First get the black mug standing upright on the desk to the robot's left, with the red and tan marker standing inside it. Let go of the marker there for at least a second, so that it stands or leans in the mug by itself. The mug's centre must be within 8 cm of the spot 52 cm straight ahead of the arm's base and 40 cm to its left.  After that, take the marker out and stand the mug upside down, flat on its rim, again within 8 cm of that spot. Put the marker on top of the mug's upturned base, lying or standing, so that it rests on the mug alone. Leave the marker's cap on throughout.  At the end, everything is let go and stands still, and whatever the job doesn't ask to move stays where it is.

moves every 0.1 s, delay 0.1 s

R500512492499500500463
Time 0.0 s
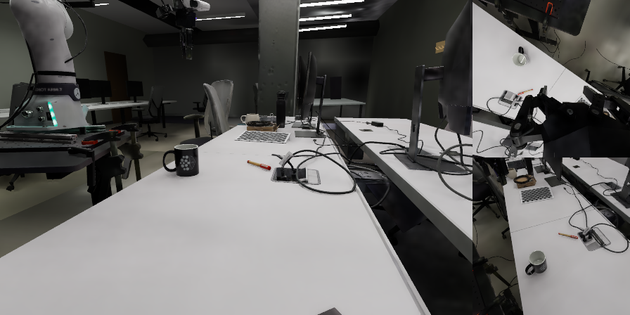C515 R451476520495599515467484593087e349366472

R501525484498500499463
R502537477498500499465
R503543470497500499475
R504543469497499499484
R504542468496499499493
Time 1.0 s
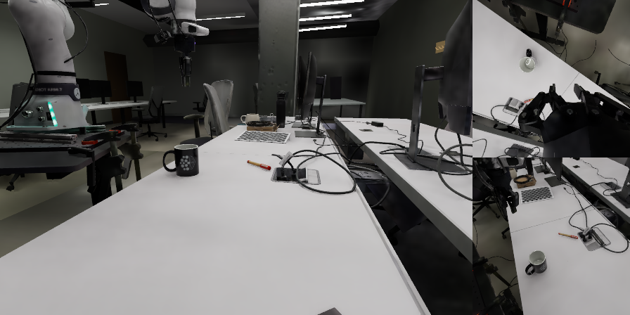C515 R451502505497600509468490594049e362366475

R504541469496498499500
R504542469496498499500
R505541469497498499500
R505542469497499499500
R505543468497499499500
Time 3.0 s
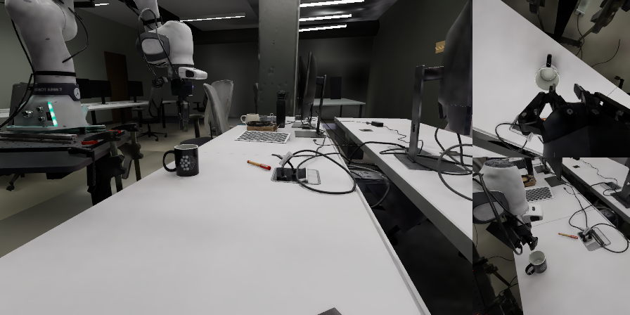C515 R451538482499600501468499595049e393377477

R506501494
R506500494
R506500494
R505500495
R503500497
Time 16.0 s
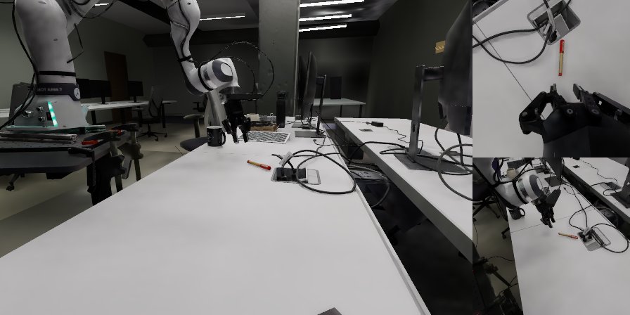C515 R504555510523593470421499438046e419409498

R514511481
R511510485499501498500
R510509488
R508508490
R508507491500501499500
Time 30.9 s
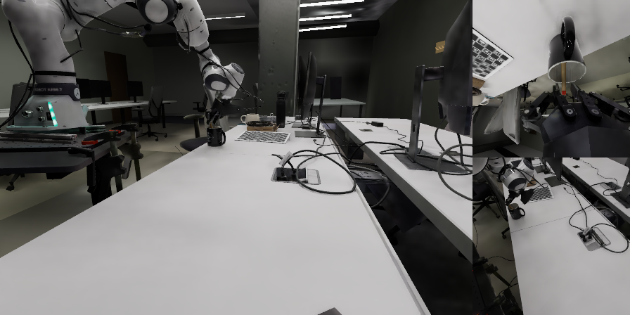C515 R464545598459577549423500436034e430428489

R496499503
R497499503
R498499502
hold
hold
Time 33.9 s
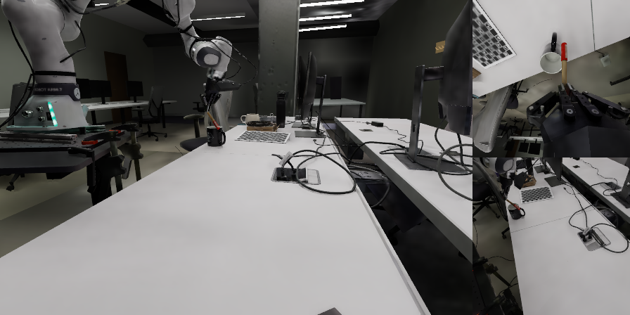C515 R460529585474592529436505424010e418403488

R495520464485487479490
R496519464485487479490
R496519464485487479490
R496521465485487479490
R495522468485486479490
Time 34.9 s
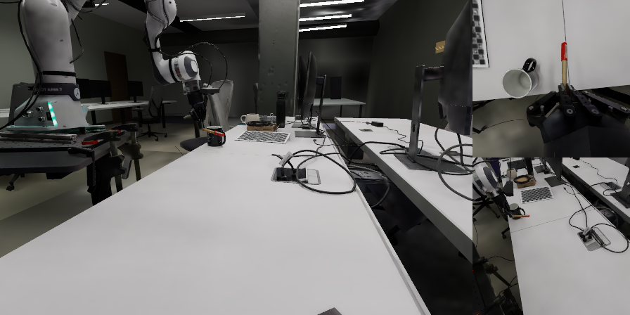C515 R457548561521598493465501406010e402396510

R501544492495492488490
R501540496496494492490
R502539499496494493490
R507534503497494493490
R510532504498495493490
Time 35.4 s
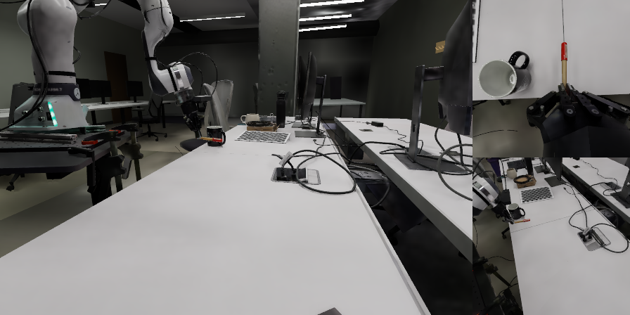C515 R455559557533594491472500404010e396403523

R509530504498495494490
R509528504498495495490
R508525504498496496490
R508523504498497497490
R508522504498497498490
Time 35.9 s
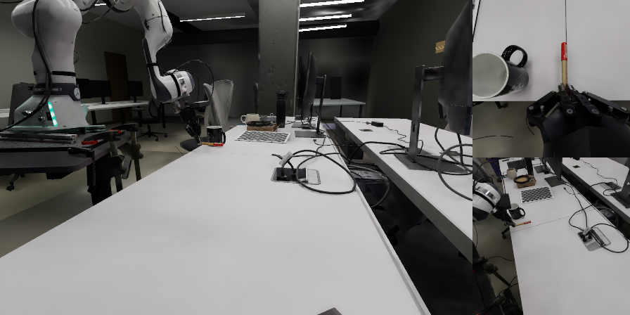C515 R455565557538592490474501403010e393409531

R507521504499497498490
R507520504499497499490
R507517503499497499490
R506515503499497499490
R506513503
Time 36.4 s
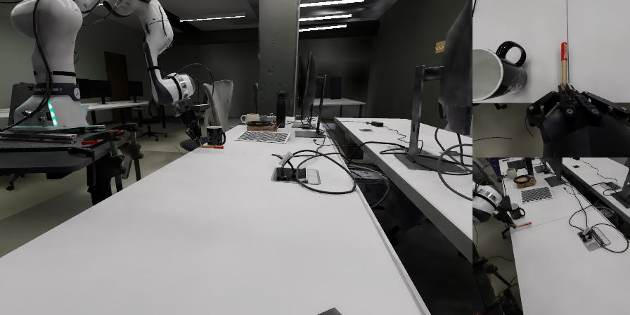C515 R455568557538592490474501403010e393412533

R506511503
R505511503
R505511503
R504510503
R503508502
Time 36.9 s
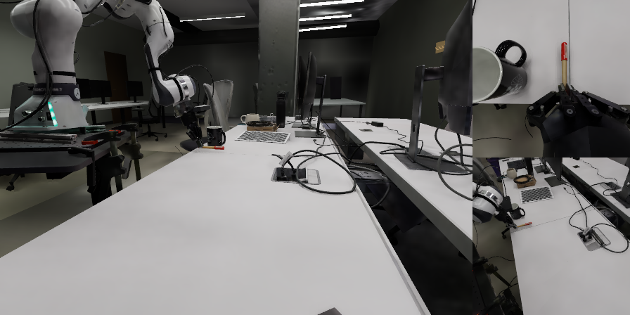C515 R456569558539592491476500403010e393414533

R502505501
hold
hold
R500497500
R499497500
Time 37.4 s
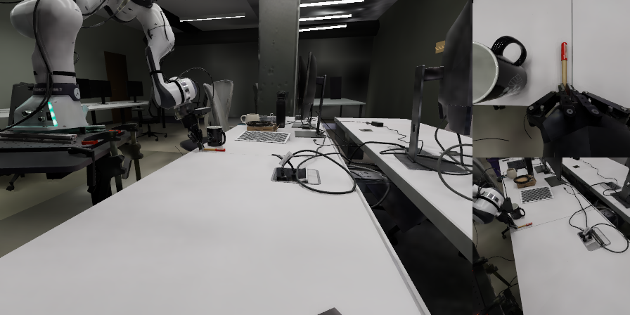C515 R457572558539591491477500403010e393416535

R499497500
R499497499
R499497499
R499497499
R499497499
R499497499
R498498499
R498498498
R498499498
R498499498
R498500498
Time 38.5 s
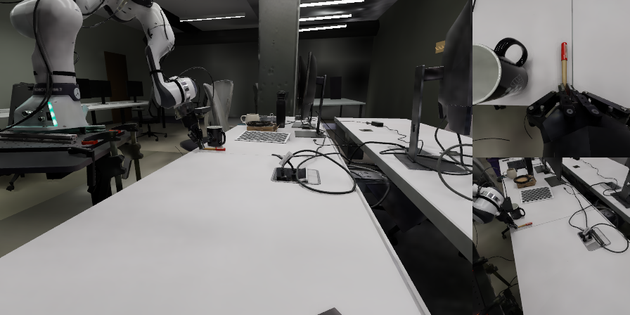C515 R457571559539591491477500403010e393416534

hold
hold
hold
hold
hold
R500500501500500500540
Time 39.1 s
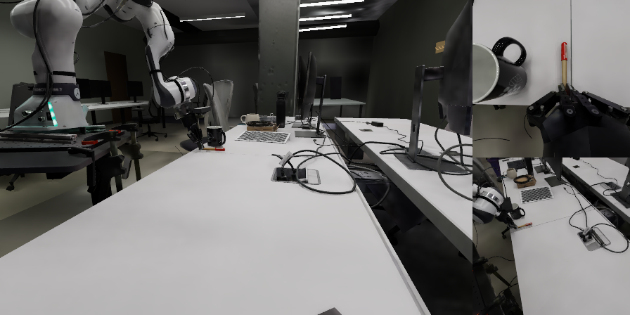C515 R457571558539592491477500403010e393416534

R500500501500500500540
R500500501500500500540
R500500501500500500540
R500500500500500500540
R500500500500500500540
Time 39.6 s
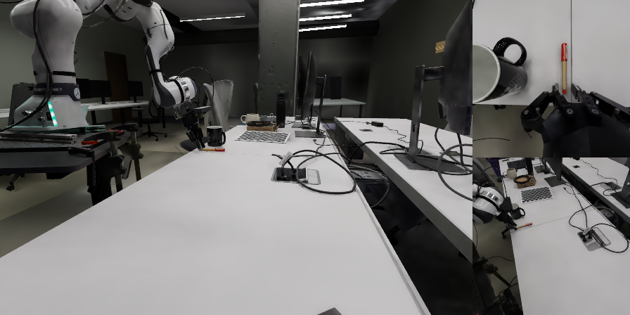C515 R457571558539592491477500403041e392415535

R496490502498500492540
R491481503496500485533
R487473508494500478524
R484469513493500474515
R485471520493500473507
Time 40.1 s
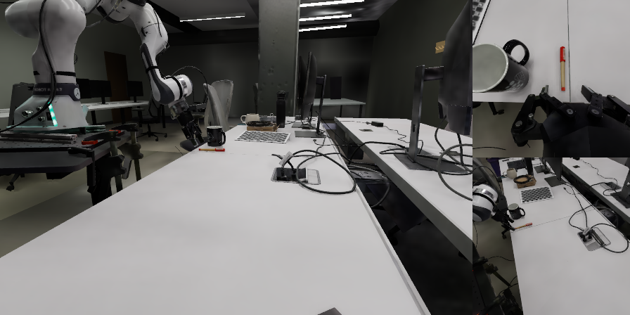C515 R454567559550586488477499403084e382415539

R488473522494500473500
R493479524495501473500
R497483525495502473500
R498489528495502474500
R499496533495501474500
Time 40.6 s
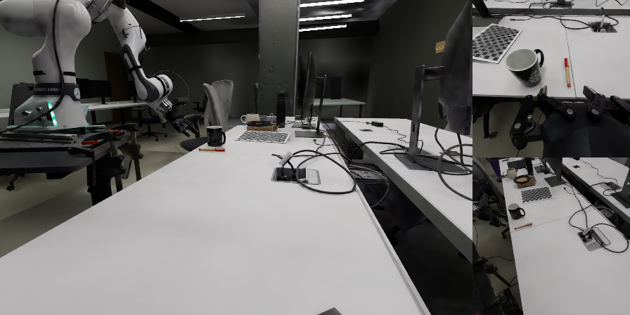C515 R448557568575563482477499403087e359415545

R500502537495500474500
R501505538495500473500
R504509540495500473500
R506511541495500472500
R511516540495500475500
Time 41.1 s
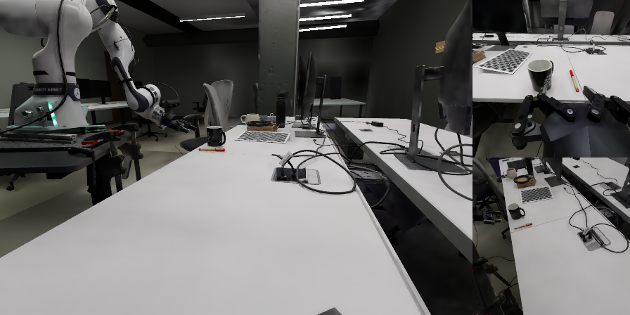C515 R446553579591535477476499403087e348427550

R513519536495500479500
R515521531495499483500
R514519526496500487500
R511516520497500491500
R511514516498500493500
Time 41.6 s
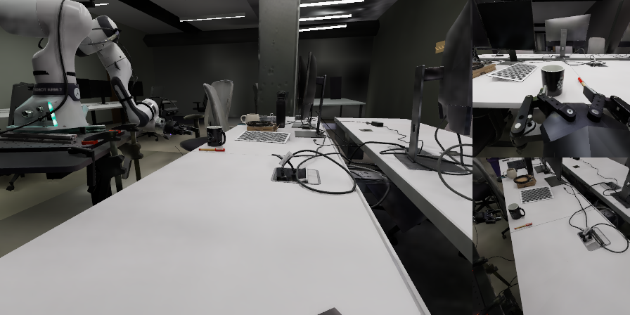C515 R449555589597512477477500403087e345446552

R511513514498500494500
R511512512498501494500
R511513511498501495500
R510514511498501495500e515534497
R510514511497501495500e517534496
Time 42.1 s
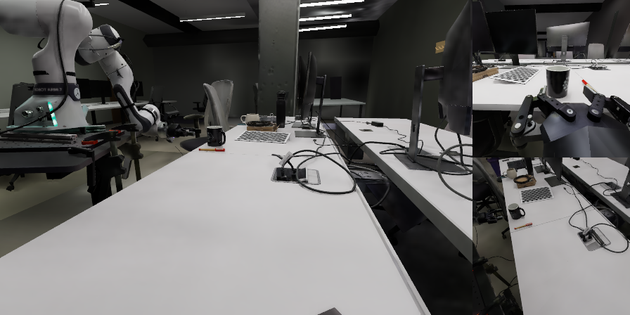C515 R451557593597504477477501403087e347455552

R508514509498501496500
R506514508498500498500
R504513506
R502511505
R501510504
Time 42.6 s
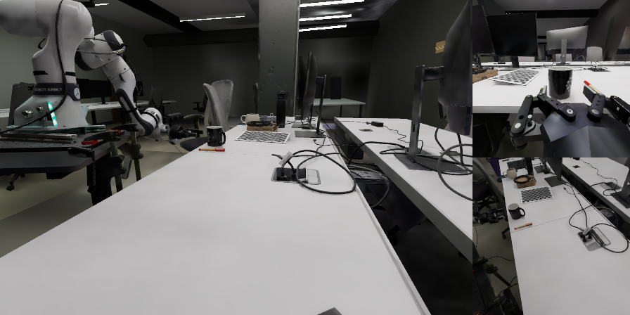C515 R453558594597501476476501403087e350460551

R500509504
R501508503
R501506502
R501504501
hold
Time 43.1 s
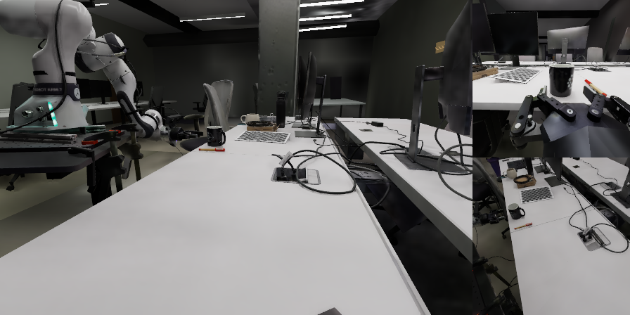C515 R453560595597500476476500403087e351462551

hold
hold
R499498500
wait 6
R514499497
R529499494
R529499494
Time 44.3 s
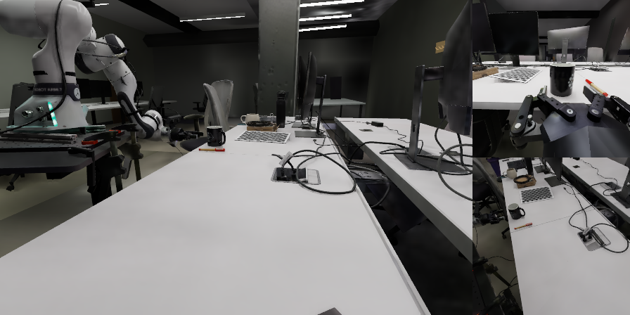C515 R454560595597500476476500403087e352463551

R535500494
R535503497
R533504499e524504498
R524505502e520503498
R520506501
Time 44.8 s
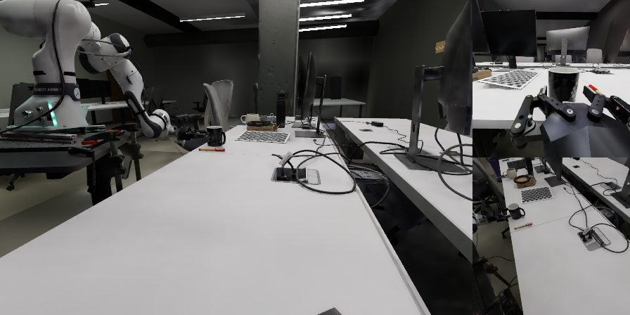C515 R466559592597499475475499403087e357463551

R516507500
R514507501
R513507501
R510508502
R510508501e514502498
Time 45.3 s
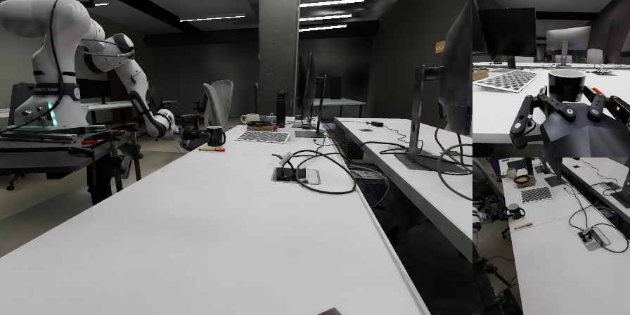C515 R471558591597499475475499403087e362463550

R510508501e515502497
R511508500
R509505499
R505503498503500500500
R501503497
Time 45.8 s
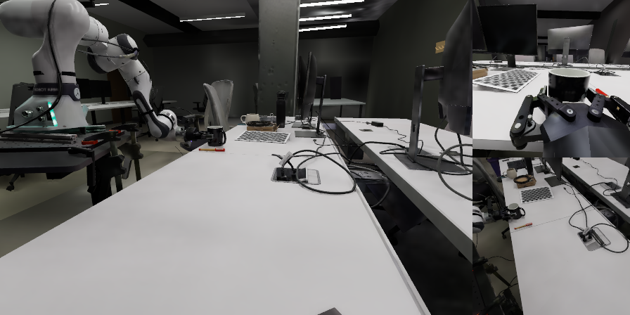C515 R475559590597499476476497403087e366464550

R499503498
R498503498
R499503498
R499503498
R499503498
R499503498
R500502498e504497500
R500502498e504497500
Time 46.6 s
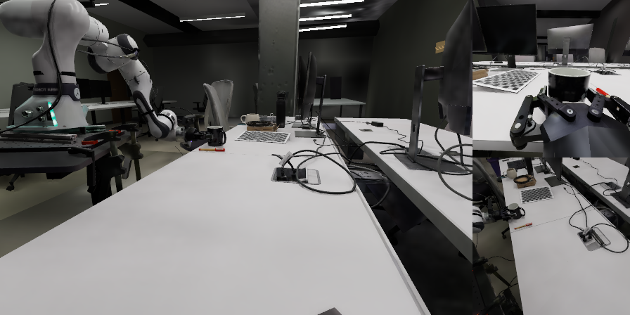C515 R475560590597500476476499403087e366464550

R501501497
R501499498
R500498500
R499498501
R498499500
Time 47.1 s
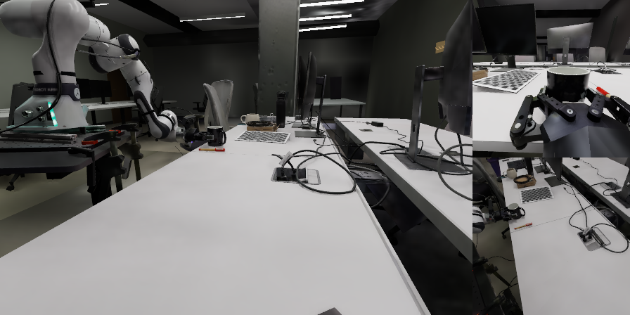C515 R475560590597500476476500403087e367464550

R499499499
hold
hold
R500500499500500500460
R500500500500500500460
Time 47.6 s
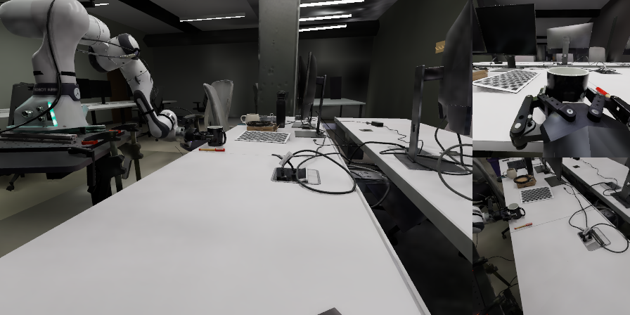C515 R475560590597500476476500403086e367463550

R500500501500500500460
R500500501500500500460
R500500501500500500460
R500500501500500500460
hold
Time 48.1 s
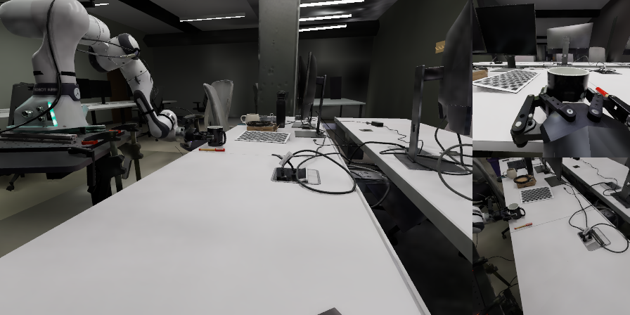C515 R475560590597500476476500403083e367462550

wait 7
R500492500503500499490
R500484499506500499490
R500474499513500497490e499471504
R500466499519500495490e497463505
R499465498523500494490
R499468496525500494490
R499476495541500489490
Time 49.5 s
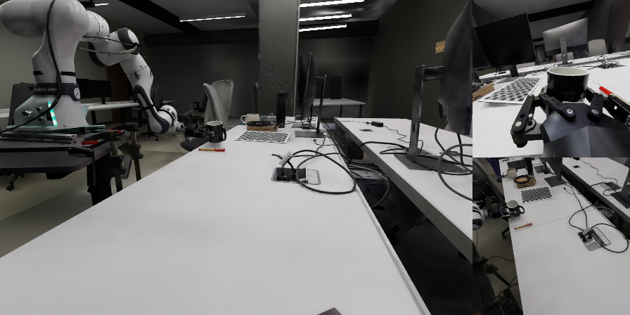C515 R475554591597500476476520405083e367457551

R498485495557499485490
R498491496568499482490
R498493498574499480490
R500493499578499479490
R501491499580499478490
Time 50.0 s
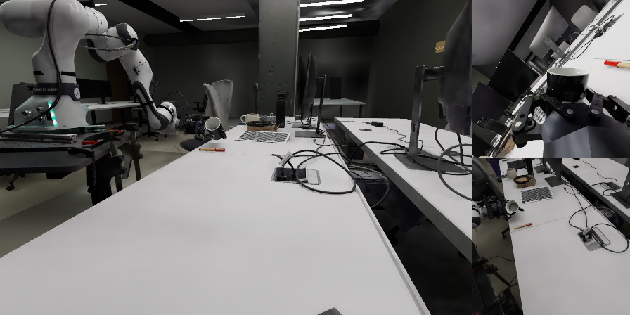C515 R474551590597502475486586451083e366453551

R501491499581500478490
R501492498583500477490
R501492499584500477490
R502493499584500477490
R502493499585500476490
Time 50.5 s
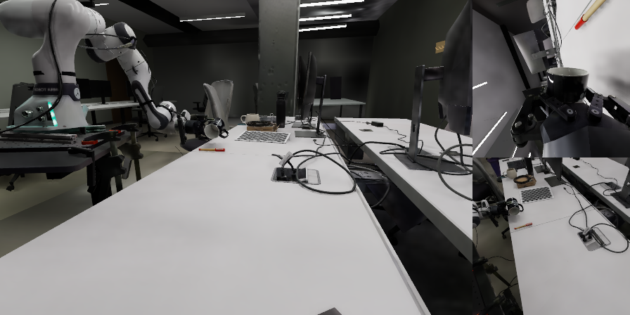C515 R474550590597503475506594535083e364453552

R503494500586500476490
R503498500571500479490e494508500
R503502500557500482490e496512500
R503510500542500486490
R503516501530500489490
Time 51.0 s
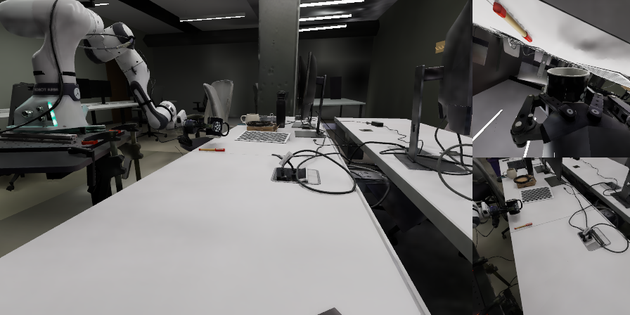C515 R474551589597503476522530593083e362453552

R503516503520499492490
R504516504514499493490
R504513504511499494490
R505511504509500495490
R506507504506500496490
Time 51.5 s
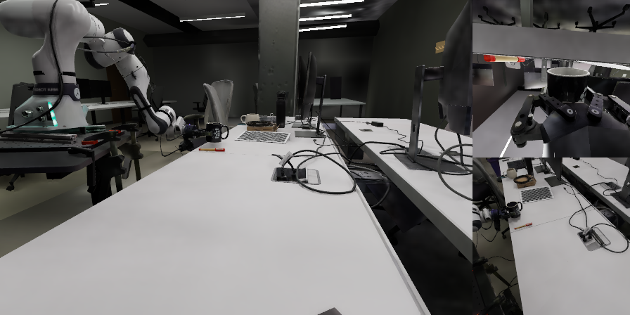C515 R473557589597503477523505597083e362459551

R507506504504500496490
R507506503502500497490
R506505502501501497490
R506505502500501497490
R505505502500501497490
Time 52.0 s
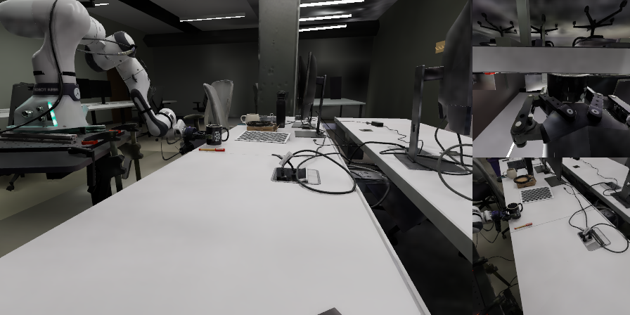C515 R474560589597503477523501597083e363462551

R505502502500500497490
R505500502499500497490
R504499501499500497490
R504499501499500497490
R504499501499500497490e505508498
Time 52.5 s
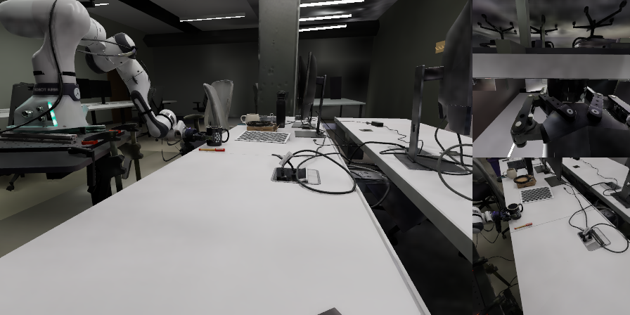C515 R474561589597503477523500597083e364463550

R504498501e505507498
R504499501
R502499502
R501499503
R500498503
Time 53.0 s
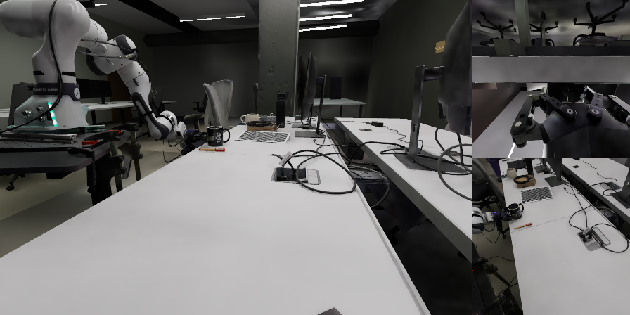C515 R475561589597500476524500597083e364465550

R499499502
hold
hold
hold
hold
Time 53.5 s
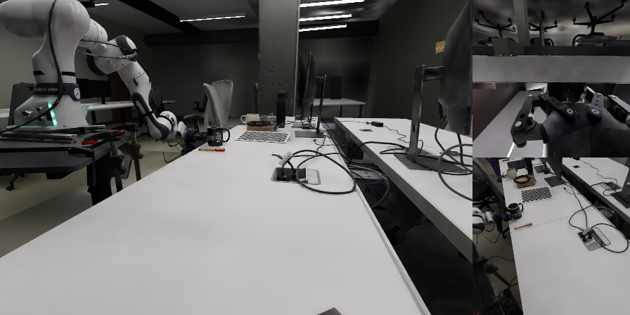C515 R475561590597500477523500597083e365466549

hold
hold
R500499499500501500514
R499499499500501500505
R499499500501501500505
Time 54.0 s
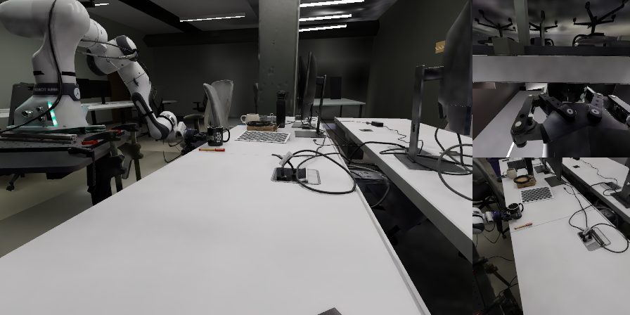C515 R475561590597500477523501597084e365466549

hold
R498504500
R498505498
R483506500
R469505502
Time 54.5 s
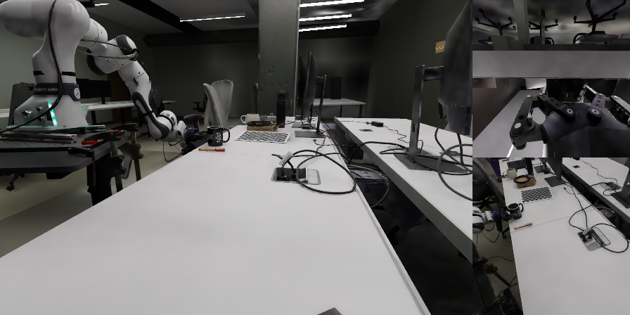C515 R475560590597499476524500597087e364465550

R470503502
R462497500500500502500
R457493496501500504500
R462491492501501504500
R469487483503501510500
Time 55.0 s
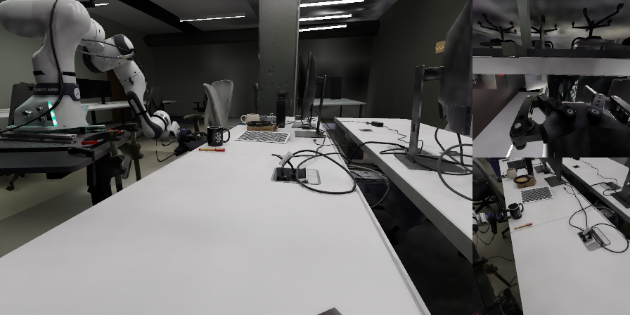C515 R464562593597503477523501597087e361462551

R477485475506501517500
R484484466507502523500
R487481461508502526500
R487479459509502528500
R486479457509502528500e506411485
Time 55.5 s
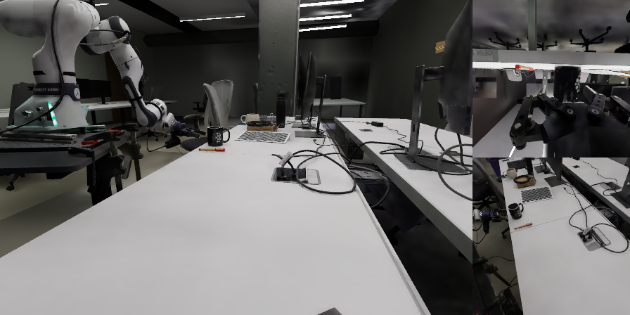C515 R457558588594527478522502598087e359440551

R485480455509502529500e509417480
R484481455508502528500
R485483455507502528500
R488484456507501528500
R494486457507501529500
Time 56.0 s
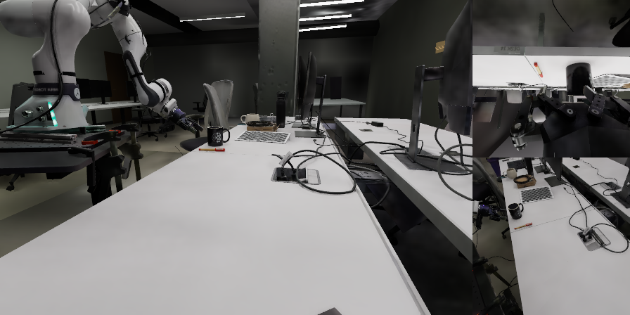C515 R454554578581556481523500597087e364418546

R499487457507501529500
R505491460507502529500e540462465
R509494463507501528500e545470464
R513499468507502527500
R514503473507502527500
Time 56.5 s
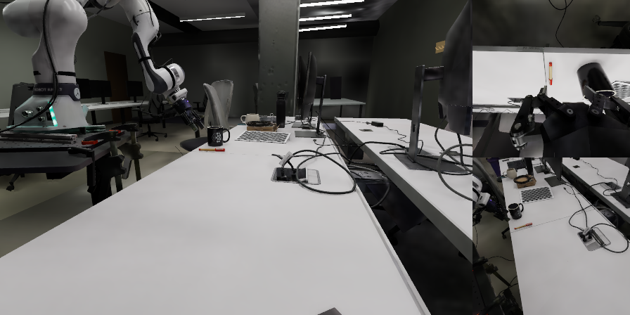C515 R457551567557581487522500598087e379403534

R515506478507502528500
R516507481507501528500
R510505487506501520500
R511505488506501517500
R508508490504502516500
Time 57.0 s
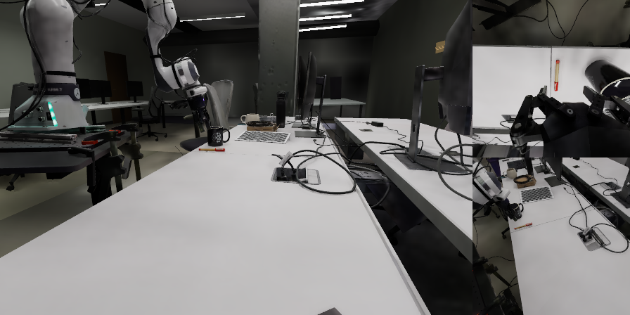C515 R464552560528596494522500598087e401400516

R505510491503502516500
R505510492502502512500
R505513492501502511500
R503517492501503511500
R502518493501503511500
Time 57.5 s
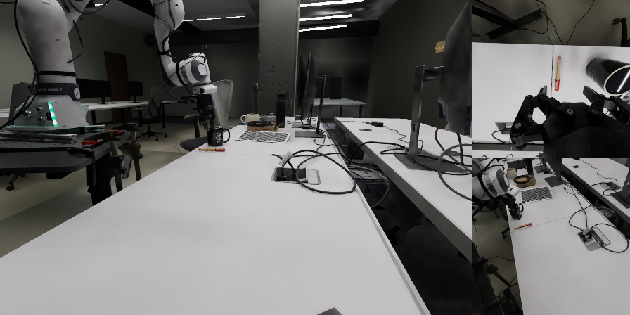C515 R468551558514599498521499598087e410400503

R503519493501503511500
R504519492501503511500
R503518493501503511500
R501517495501503508500
R498516497500503506500
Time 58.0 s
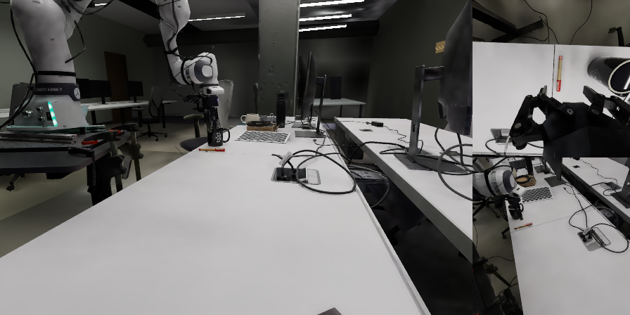C515 R471552556504600501521499598087e416403497

R495516497499503504500
R493516498499503504500
R494515497499503504500
R496513497499503503500
R498509498
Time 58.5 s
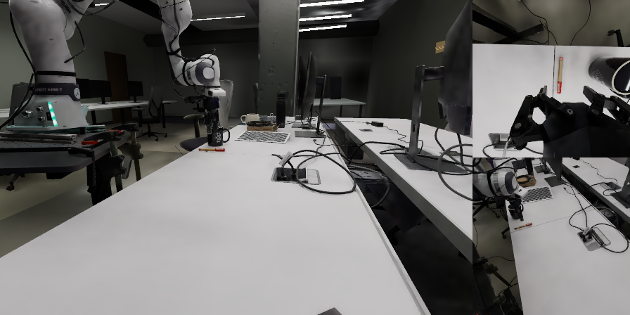C515 R470554556501600501522499597087e417405496

R500505499
R501501499
R502498498
R502498498
R501498498
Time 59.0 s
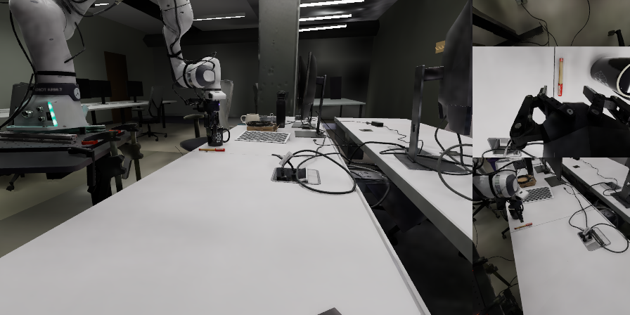C515 R470557556499600501524500597087e418407496

R500498498
R499498499
R499498500
R499497500
R500497499
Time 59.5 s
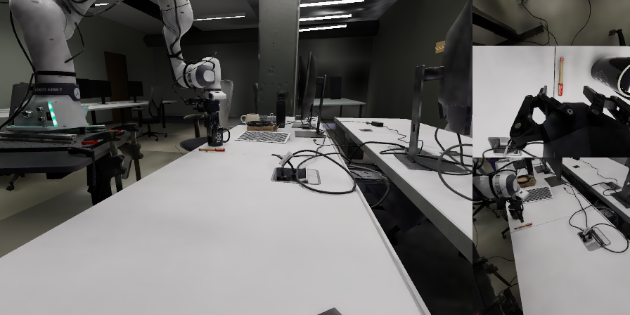C515 R470557555499600500524500597087e418407497

R500497499
R500498498
R499499499
R498499499
R497500499
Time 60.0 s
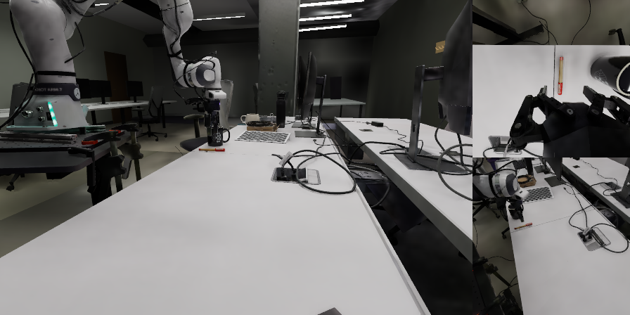C515 R470556555500600500524500597087e418406497

R497500499
R497513499500500500460
R496523500500500500460
R497527501500499500460
R499531504501500500460
R502531506502500499468
